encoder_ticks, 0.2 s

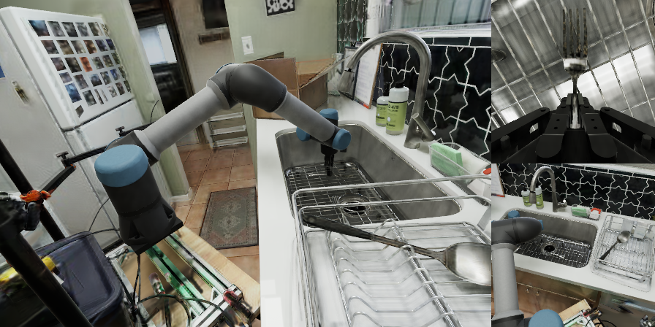R joints -196 -19 60 -131 -90 53, 803 -93 -193, 0 0 -100, -94 -35 0, 5. Camera -112 -623 429, 56 70 -45, 72 -68 -17
-185,1832,2733,555,1024,2655,5

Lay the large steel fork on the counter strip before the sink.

-184,1777,2777,566,1024,2680,0
